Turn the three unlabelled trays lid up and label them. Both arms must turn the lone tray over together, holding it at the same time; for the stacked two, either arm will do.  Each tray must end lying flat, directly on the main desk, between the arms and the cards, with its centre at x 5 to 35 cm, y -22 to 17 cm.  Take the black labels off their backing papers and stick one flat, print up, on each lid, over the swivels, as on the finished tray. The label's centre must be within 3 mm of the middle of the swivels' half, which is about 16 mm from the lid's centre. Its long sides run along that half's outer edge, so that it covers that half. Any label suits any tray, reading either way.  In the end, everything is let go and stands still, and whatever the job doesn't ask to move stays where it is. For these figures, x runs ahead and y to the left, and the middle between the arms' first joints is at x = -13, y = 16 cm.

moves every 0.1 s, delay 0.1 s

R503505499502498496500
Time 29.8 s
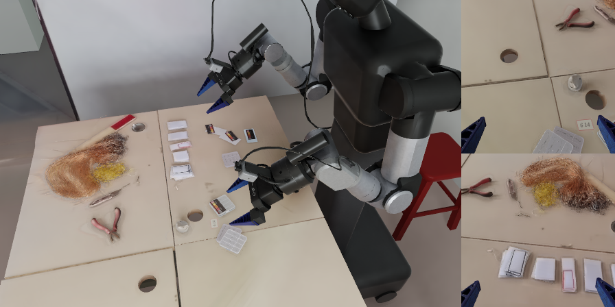C545 R475695505423557472466500594103e574693536 L497699398419558496493498600103e604694408

R507511498505497492500
R511517497508494486494e468489521
R515524495511492480494e457484525
R515525497513491479492
R516525494512491479495
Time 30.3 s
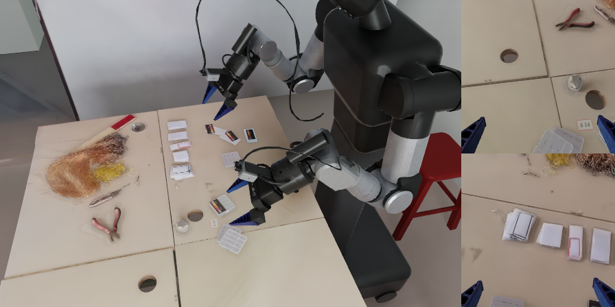C545 R481704504442578474456498590097e562688543 L497699398419558496493498600103e604694408

R516525495512491479493
R515526498513491479495
R517528498511495484494
R519530497508500488500e488490500
R526537493501510498500e516508508
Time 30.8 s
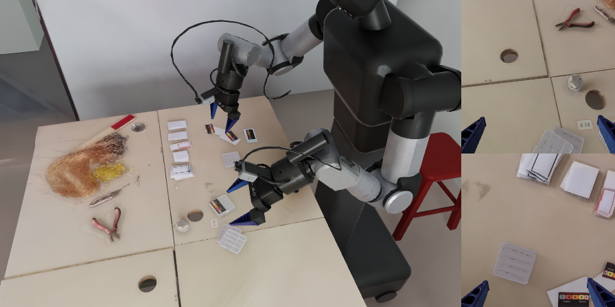C545 R491719501476596485445499583088e545676552 L497699398419558496493498600103e604694408

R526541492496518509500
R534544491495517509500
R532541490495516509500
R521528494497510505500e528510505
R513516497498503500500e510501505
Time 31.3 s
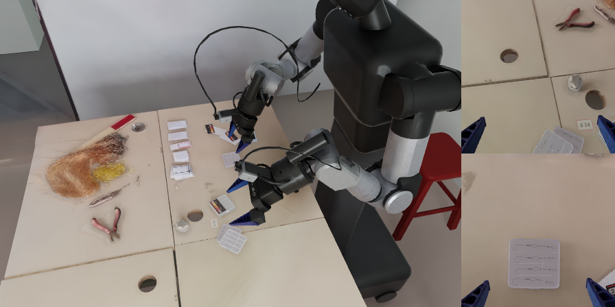C545 R503738497460591489472499596087e562685555 L497699398419558496493498600103e604694408

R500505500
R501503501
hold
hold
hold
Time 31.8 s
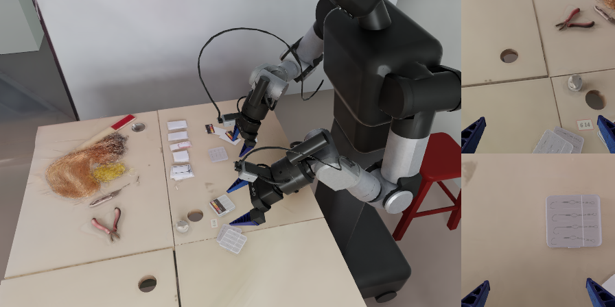C545 R505741496460591488473500596087e564685556 L497699398419558496493498600103e604694408

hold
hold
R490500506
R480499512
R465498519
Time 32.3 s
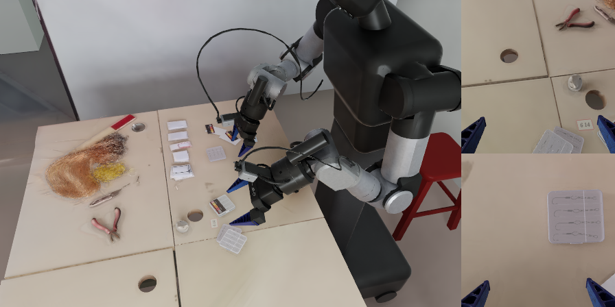C545 R502741497460591488473501596087e563684556 L497699398419558496493498600103e604694408

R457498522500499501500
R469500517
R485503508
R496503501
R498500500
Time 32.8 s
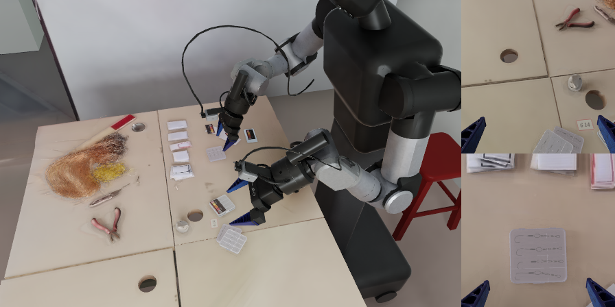C545 R489742505460591488473500596087e558681559 L497699398419558496493498600103e604694408

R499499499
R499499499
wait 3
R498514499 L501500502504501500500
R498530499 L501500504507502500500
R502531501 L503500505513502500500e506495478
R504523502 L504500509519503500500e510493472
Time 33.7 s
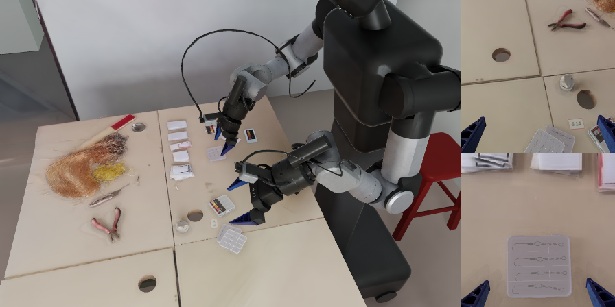C545 R488749504459590488472500596087e559682558 L498699400419558504496488599103e605694407

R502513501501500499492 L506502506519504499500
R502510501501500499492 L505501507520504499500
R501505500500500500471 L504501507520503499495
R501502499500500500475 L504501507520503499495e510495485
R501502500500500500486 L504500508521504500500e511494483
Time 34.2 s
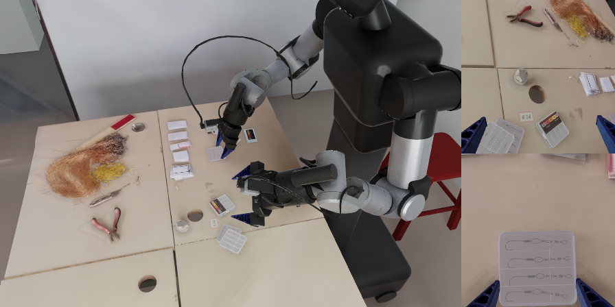C545 R488754505459591488472500596068e560683557 L500698406421552532504452588100e608692400

R501502500500500500488 L506503507520504499500
R501496501500500500488 L505503508521504499500
R502491501500500500488 L504501509521504499500
R503479492497500499490 L504501509521503499495e502499497
R506471484494500498490 L503500510521504500495e501499497
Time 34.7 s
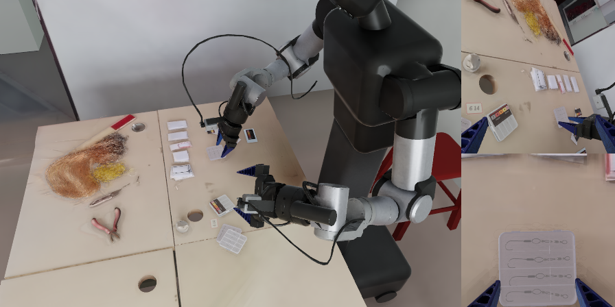C545 R489752504460591488472501596067e560683557 L502698412425535556510422562098e610691397

R507463469487501498490 L505504509521504499500
R512460458481502496490 L505502510521504498500
R514459453480501496490 L504500510521505499500
R515460454480501496490e506509486 L503499510521505500500
R515460454480501495490e507510483 L503500510522504499500e494500500
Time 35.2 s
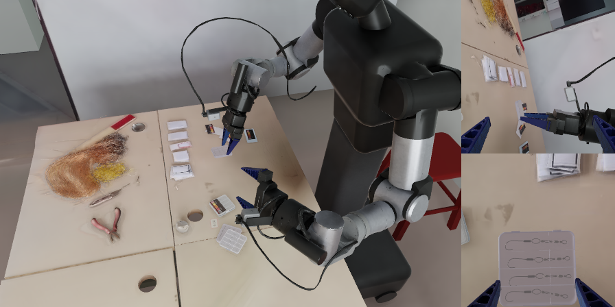C545 R495733485466586463475529592067e560684555 L505698418431510572514405526094e608692398

R515461455480502495490 L503500511522504499500e494500499
R515460455480502496490 L504503511521505499494
R515459454480502496490 L504500512521505499494
R515460454480502495490 L503500512521505499500
R515460454480501495490 L504500512521505500500
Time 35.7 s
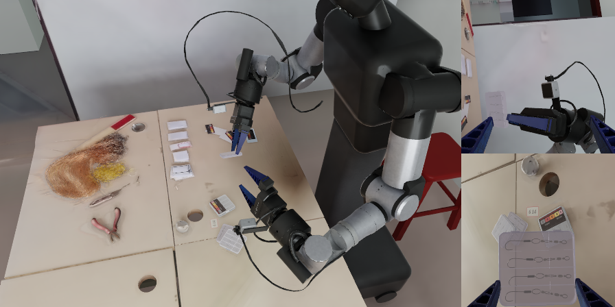C545 R503712460471570435482563576067e563688546 L507697423437481576513402486089e603692400

R515460455480501495490 L504500511522505499500e486499502
R516460455480502495490 L503500511521504499500e485498501
R513469466485501496490e500500497 L503503509515504499500
R510479476490500498490e493497508 L502501507510503499500
R504490488495500500490 L500499503505501500500
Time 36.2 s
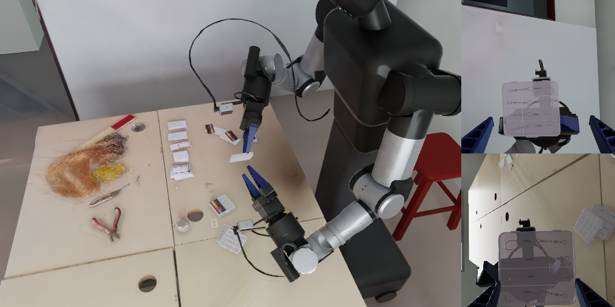C545 R510694439474548416490585551067e565691538 L509697428442457569510412454089e595692402

R503496496
hold
hold
hold
L495494508
L489490515
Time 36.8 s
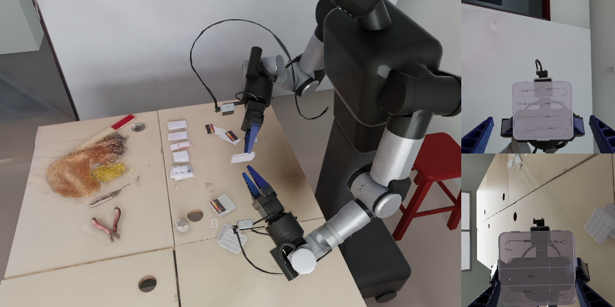C545 R511692437474545415490587549067e564690539 L509696429443454568510414451089e594692403

Re492495510 L489489517
Re490494513 L491491514e506501499
L495495509500500499490e506500494
L499499507499501499490
L499500503499500500470
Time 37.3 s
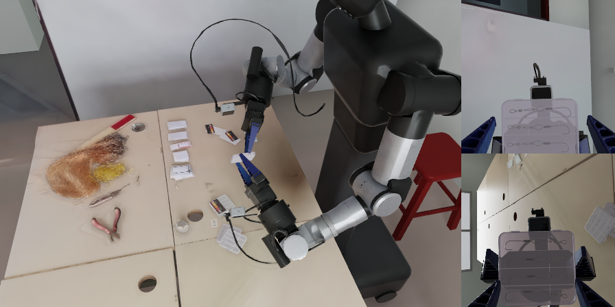C545 R511692437474545415490587549067e563689542 L504691436443454568510414450082e595693405

Re491495510 L499500501499500500474
Re491494510 L500500500500500500486
L500500500500500500488e503498491
R499501505496500499490 L499501506495500499488e510498487
R498501511490500497490 L498501512490501497488
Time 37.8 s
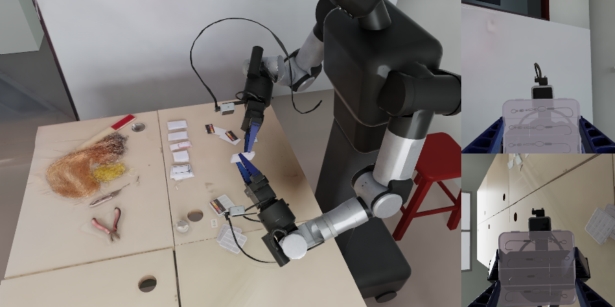C545 R510691438474544414490587548067e562688545 L504691437443455569511413452067e597692403

R496502520484500495490 L497502521483500495490
R495502526479500495490 L496501526479500495490
R495503528478501494490 L496501529477500495490
R494503528478501493490 L495501529477500495490
R494503527478500493490 L496501528477500496490
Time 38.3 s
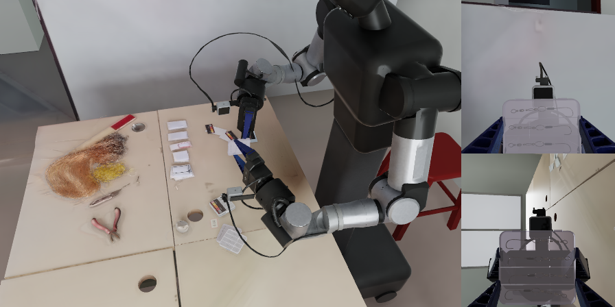C545 R508691449476513404495599515067e575689553 L501691448441486579503401484067e604690395

R495503527479500493490 L497501528477500496490
R495502527479500493490 L496500528478501496490
R494503527478500493490 L496500529477501496490
R494503527478499493490 L496500529477501496490
R494501527478499494490e481500491 L496499529477501497490
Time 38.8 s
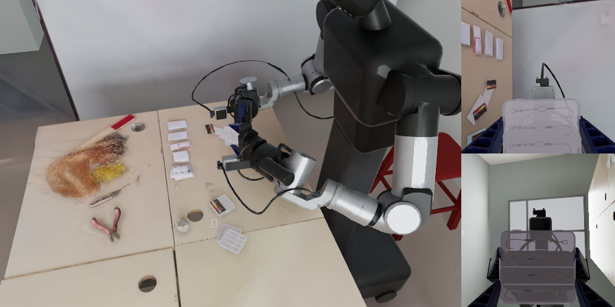C545 R505691463475475406504596473067e580692545 L498692462441525577493404526067e598682381

R496501521483499495490e481498497 L498499524482501498490
R497502515488498496490 L499500518487502498490
R499502507494498498519 L501500510493502499490
R499502501499499499519 L501500504
R499503500502499499513 L503502502
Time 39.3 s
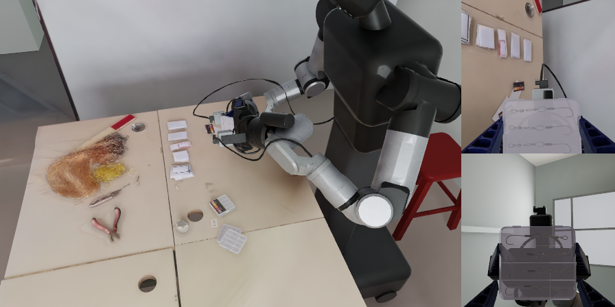C545 R504690471474453416508586450077e573692541 L496691470442545568490413549067e583679382

R498503500e496497511 L504502503
R499506506e495496514 L504503503
R502510511 L504503503
R500515526505500499500 L505514502493504500490
R499521537509500500500 L505525501487506500490
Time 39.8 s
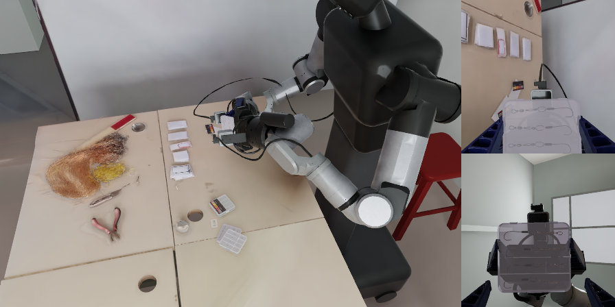C545 R505692474475455414509587452084e572691546 L497692471443546568491414551067e583678382

R492527548517501502500 L506536502481509500490
R488529553523501504500 L507543502477511501490
R485528557525501505500 L508545503476511501490
R486529556525501504500 L508545504476511500490
R488521544519501503500 L508544504476511500490
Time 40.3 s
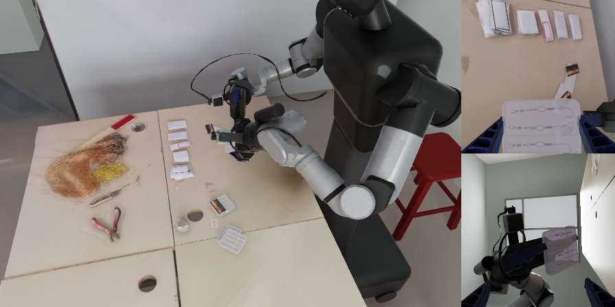C545 R502706500477485404503599484084e569683562 L500711471452569554503440580067e574676385

R490514532513501503500 L508544503476511501490
R494508516507500501500 L509545503476512500490
R495502506 L508545503476512500490
R497500502 L507544502476511501490
R497500502 L508545501476510500490
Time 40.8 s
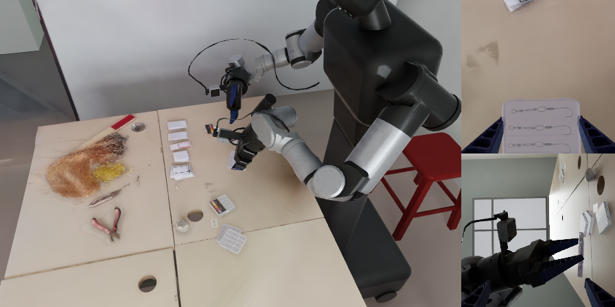C545 R500711510477499403500600499084e565678568 L503734472459586528523480595067e564675397

R497501502 L506540501484507500490
R497501503 L504534500491504500490
R498500502 L503525498496502500490
L504518500
L502512499
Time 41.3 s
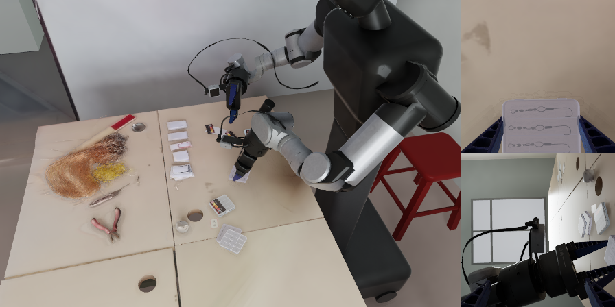C545 R499712510477500403500600500084e565678568 L504750473459590514532500595067e562677408

L503509500
L502506501
L502506500e496497500
L502504501500500499519e495496499
L501502498499500500519
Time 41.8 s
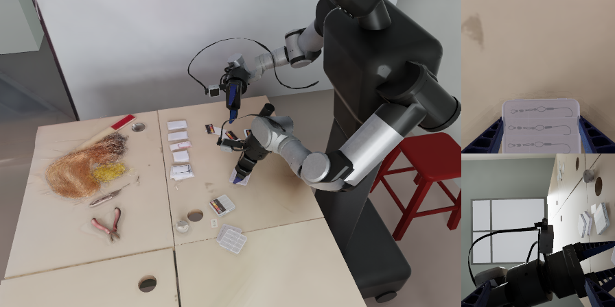C545 R499712510477500403500600500084e565678568 L504753473460590514531499595069e562677408

L501501499499500500513
L502502499
L502501500
L502501500
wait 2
L501495500
L500489500
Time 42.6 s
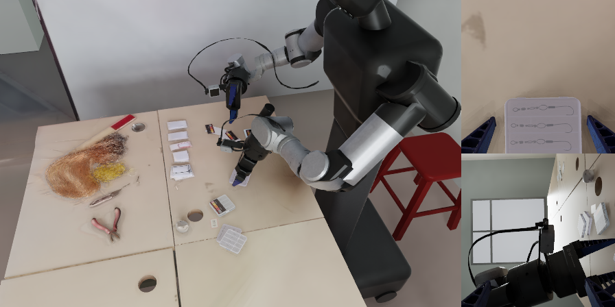C545 R499712511477500403500600500084e565678568 L505754473460591513531500595085e561676407

L498483489501501500500
L497480477501502500500
L497483457500505501500
L497486445500507501500
L498490437500506500500
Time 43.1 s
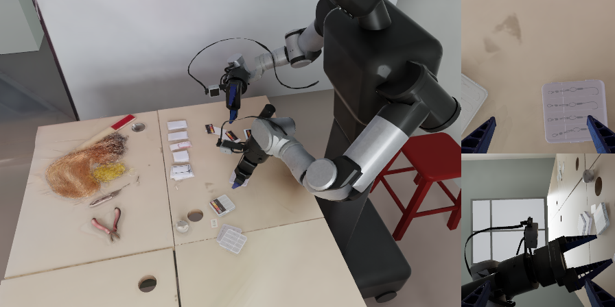C545 R499712511477500403500600500084e565678568 L504746460461591516537500593085e562672395

L498489440501506500500
L498490438500506501500
L497490438500506501500e527480462
L498491439500506500500e527480467
L497490437501505500500
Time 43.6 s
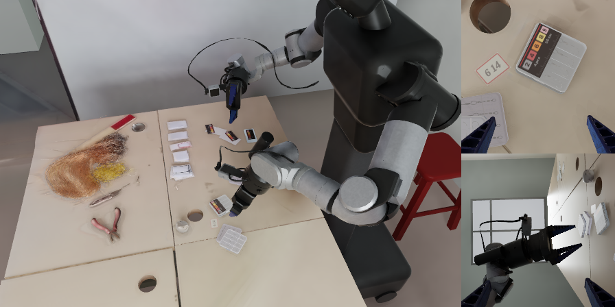C545 R499712511477500403500600500084e565678568 L503741428464591521550500587085e573660371

L497492438500505501500
L497494440499504501500
L499499463
L497503480
L499503496
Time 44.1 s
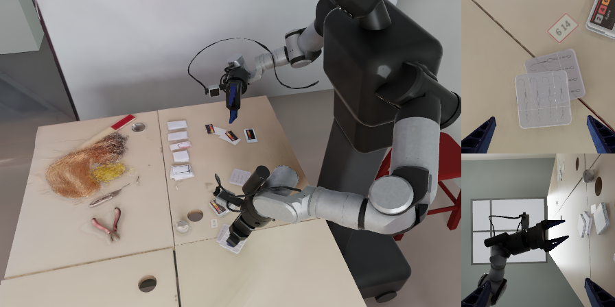C545 R499712511477500403500600500084e565678568 L502738402465591523556500583085e581651361

L500501498
hold
hold
L503516502501496500500
L507531504501491500500
L508531503500494499495
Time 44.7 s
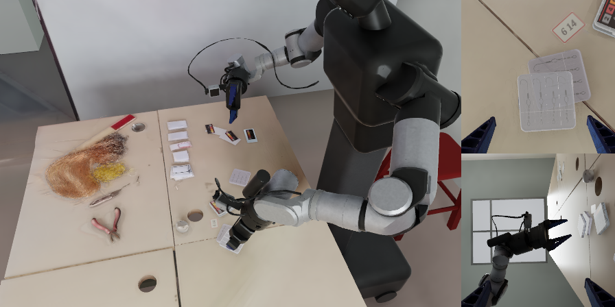C545 R499712511477500403500600500084e565678568 L502743402463590522552500585085e581652362

L504521501500499500495
L499511499500500500492
L501509499500500499494
L500504499500500500473
L500502500500500501475
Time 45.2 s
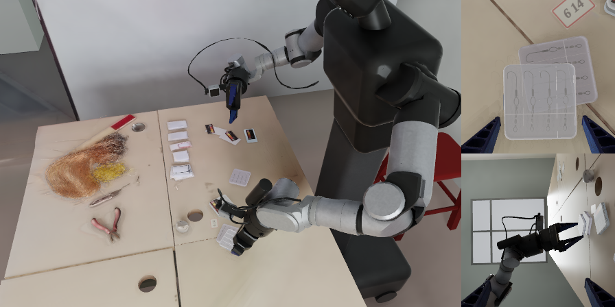C545 R499712511477500403500600500084e565678568 L504751403464591521550499587070e582658364

L500501500500500500487
L501501500500500500488
L501495500500500500488
L501489499499500500488
R500500496 L499481505505498499490
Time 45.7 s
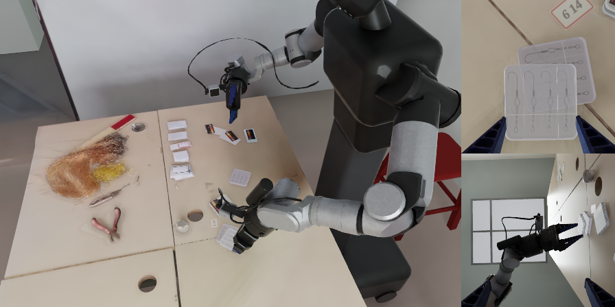C545 R499712511477500403500600500084e565678568 L504750403463591521549500587064e582657364

R500500493 L497475513512496499490
R501501484 L497476520518493498490
R501502477 L498480527524491497490
R503502470 L499483527525490497490e512513502
R503502467 L498483526525490497490e513518505
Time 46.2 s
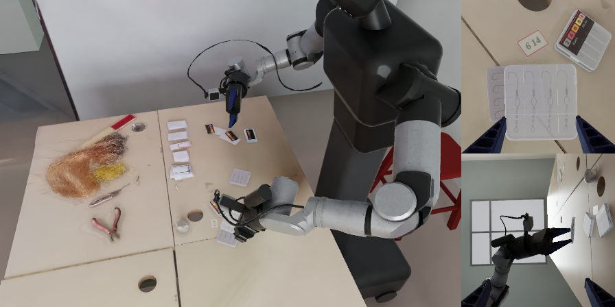C545 R499712503476500403500600500084e567680567 L505739414465582545539469587064e585656362

R503502465 L499483528526490496490
R502502466 L499484526526490496490
R502502466 L500484527526490496490
R502502466 L500484527525490496490
R502502466 L500483527525490496490
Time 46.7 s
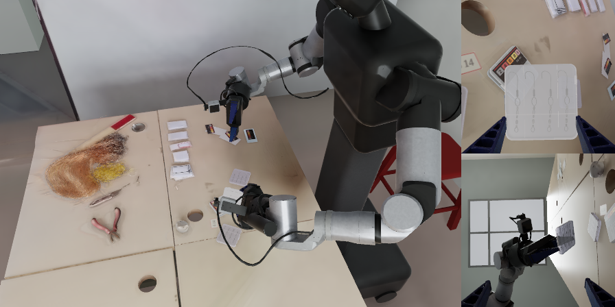C545 R499714486476500403500600500084e570684561 L505730429459555573521428567064e591666367

R502501466 L500484527526490496490
R502500465 L500484527526490496490
R501501465 L500484527526490495490
R501501468 L500483527526491496490
R501500472 L500484527526491496490e516528536
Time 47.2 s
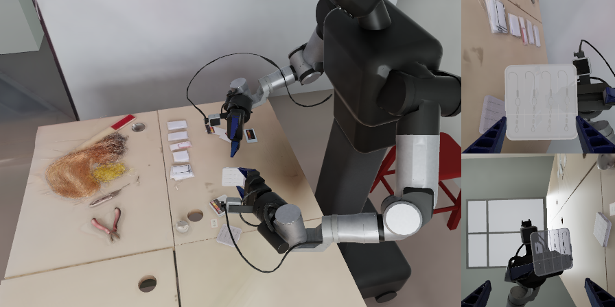C545 R500715469476500403500600500084e570687554 L505720445448520583506404527064e599679377

R501499481 L499488520520492496490e514522532
R500499488 L499491514515494497490
R499499494 L499495505508496499490
R500499497
L499500498
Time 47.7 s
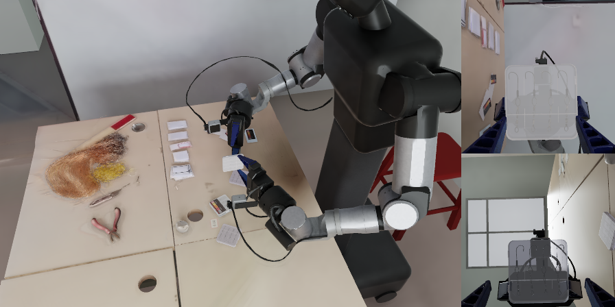C545 R500715462477500403500600500084e569689551 L505716454441500581500400500064e604688389

hold
hold
R498500489
R496500480
R497500479
R497501482
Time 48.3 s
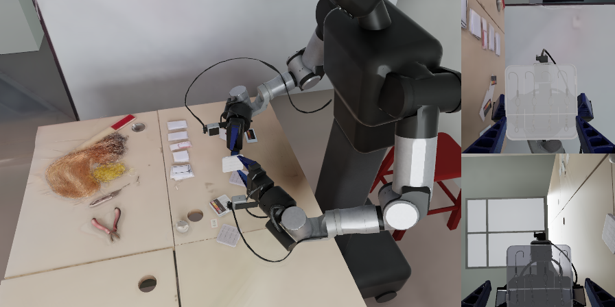C545 R499715456477500403500600500084e568689548 L505716453440500580500400500064e604688389

R498501488500500500492
R498500492500500500492
R499501497500500500470
R499500498500500500474
R500500499500500500486
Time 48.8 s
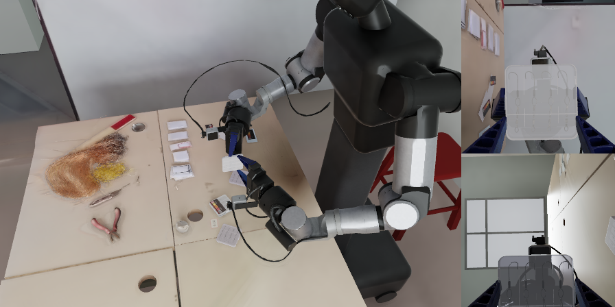C545 R498716452477500403500600500066e567690545 L505715453440500580500400499064e604688389

R500500499500500500487
R500500500500500500487 L500500500499501500523
L500500500499501500523
L500499500500500500515
Re497498505
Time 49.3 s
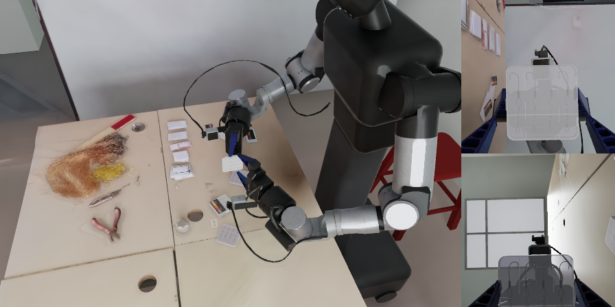C545 R498716452476500403500600500066e566689546 L505715453440500580500400500084e604688389

R498504504505498503490e491494511 L505500495
R497509509511496507490 L509500489
R493511514516493511490 L511503480495501500500
R492515518521491513490 L511505476491503501500
R490515520522491515490 L504508476483505502500
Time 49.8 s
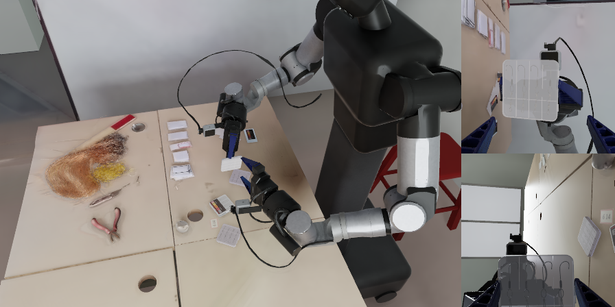C545 R497721457483517403488597519066e561685552 L508716448441504581500400504085e606685385

R493515519522490515490 L497512479477506501500
R492515520523490514490 L493510481475507502500
R492514519522490515490 L495511482475507502500
R492515519522490515490e485484508 L495511481475507502500e486478479
R493516520522490514490e486486505 L494511481475507502500e485478482
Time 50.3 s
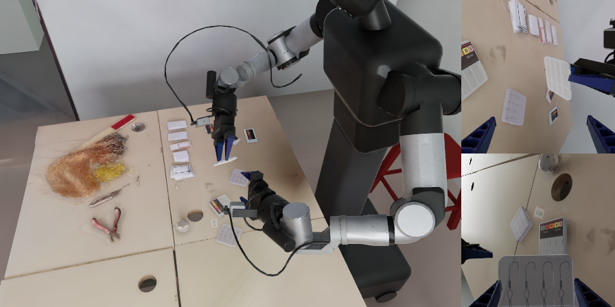C545 R492730468490554416458574553066e550675561 L507724436450538578504411546085e601674371

R493514519521490514490 L493509482476507502500
R493515519522490514490 L494510481475508502500
R494516519522490514490 L494511481475508502500
R494516519522490514490 L494510481475507502500
R495516519523490514490 L495510482475507502500
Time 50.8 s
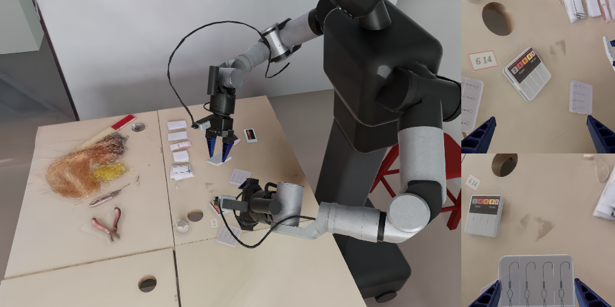C545 R487740480483581444433533567066e543668562 L504731424457569558514442580085e591662364

R495516519522489514490 L495511482475508502500
R498520513515492509490 L495511482476508502500
R501524507510495504490 L495511481476508501500
R502522505505498501490 L495512484477507501500
R502518502e505509495 L495511486479506501500e486509511
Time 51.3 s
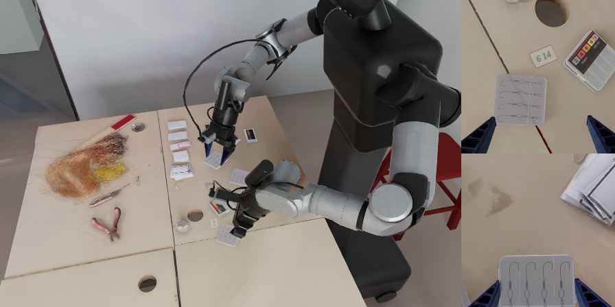C545 R484749487473590467422500563066e539668558 L501737413460588526527484595085e582657364

R502514502 L498510493488504500500e493509509
R503510502 L499507499496501500500
R501506503 L499504498
R502506502
R503505502500500500521
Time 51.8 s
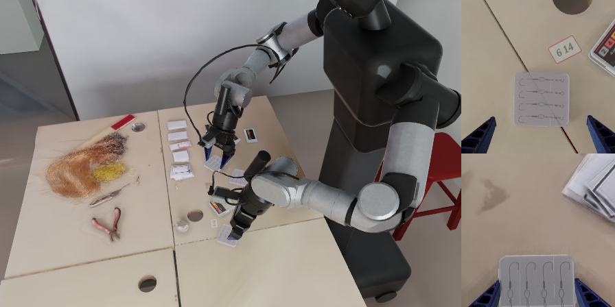C545 R483754487473591467422500563066e541670556 L500741410460591514531500595085e579660367

R503503502500500500521
R504502501500499499514
R503502501
R503502501
hold
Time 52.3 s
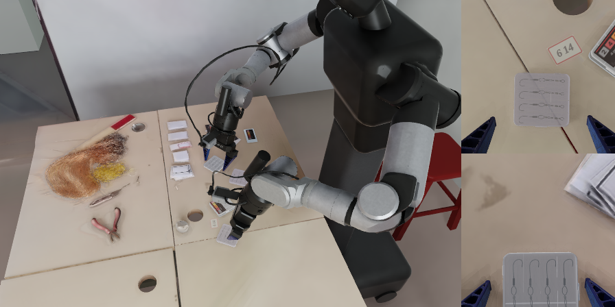C545 R484754487473591467422499562085e541670556 L500741410460591513531500595085e579660367

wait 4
R500497500 L502516499500502500500
R500494500 L505531498500504500500
R500486499499501499500 L507531498
R500480497498501499500 L504522498
R501480493493502497500 L501512500500500500493
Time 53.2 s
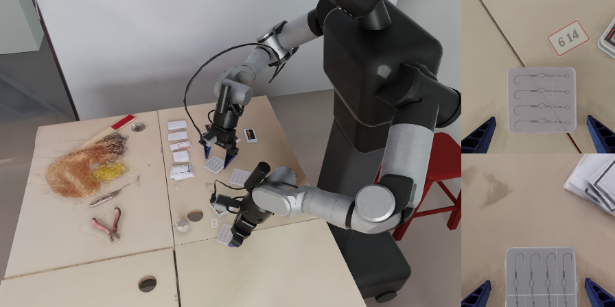C545 R485751488474591467422501563085e541669558 L501751410460591515535500594085e580664369

R505483490488504493500 L502509500500500500493
R506486492486506492500 L500505500500501500472
R506487491485507491500 L502503500500500500475
R506487491485507490500 L501501500501500500487
R505487491484507490500 L501501501501500500488
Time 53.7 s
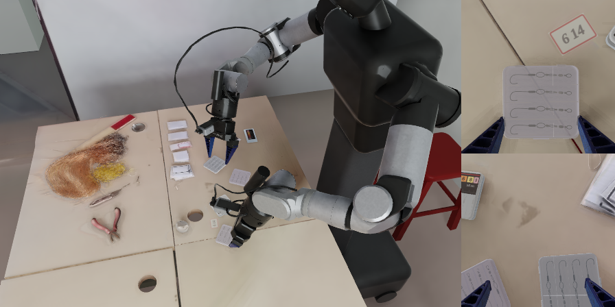C545 R488743482483583448430527566085e543668562 L501754409460591514535500594067e580665370

R506488492484507490500 L501495500500500500488
R506489493485507490500 L501489499
R506488491485507490500 L500481505506498500490
R506488490484507490500e515514497 L499475511511497500490
R506488491484507490500e516515496 L499476518518495500490
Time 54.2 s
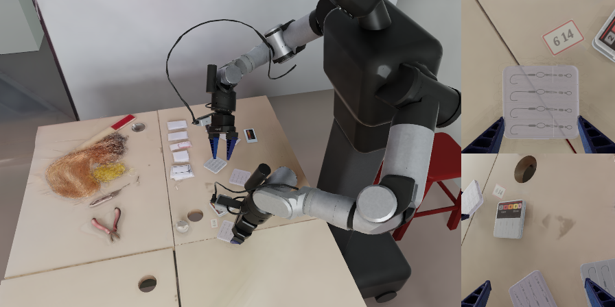C545 R491735476489567426445558561085e548671564 L501749411461590519533494594067e581663368

R507488491484508489500 L501479524525493499490
R507488491484507489500 L502481523526492498490e517507497
R507489491484506489500 L501481521525492499490e518511501
R506489491485507489500 L500481524526492499490
R507488491485507490500 L500482523526492498490
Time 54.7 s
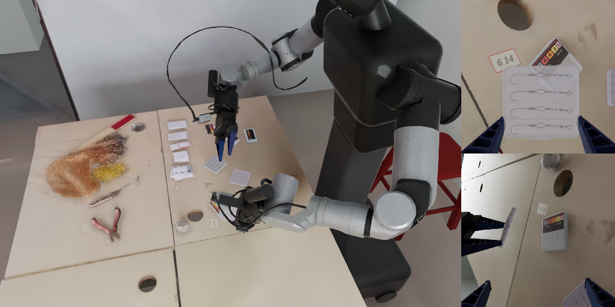C545 R494728470490544411465583544085e555678561 L503737425460575553522452585067e588665366

R508488491484507490500 L500482523526491498490
R507488491484507489500 L501482523526491498490
R507488491484506489500 L501482522526492498490
R507488491484506490500 L501482522527492498490
R507489491485507490500 L501482522527491498490
